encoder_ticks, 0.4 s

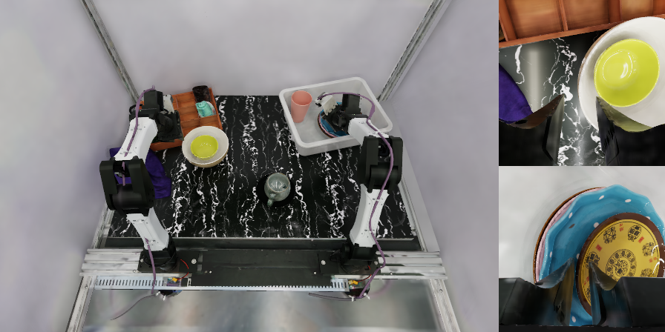R joints -2 124 91 -11 -11 -47, 567 -320 73, 72 17 -68, 57 -70 43, 15. L joints 4 103 86 -42 8 -8, 430 308 142, 53 -10 -84, 11 -98 19, 32. Camera -186 23 975, 51 1 -86, 1 -100 -1
2023,3462,3088,1923,1919,1519,15,2096,3221,3030,1576,2139,1961,32

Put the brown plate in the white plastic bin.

2029,3461,3090,1916,1931,1537,21,2096,3221,3030,1576,2139,1961,32
